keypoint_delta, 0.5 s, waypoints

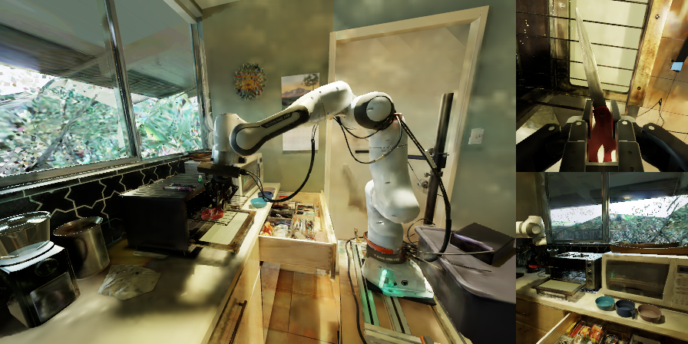R -161 277 677, -15 99 -1, 98 15 -12, 23. Camera 486, -1 22 98, 100 4 0

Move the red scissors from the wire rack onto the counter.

R445526331522503506478496510
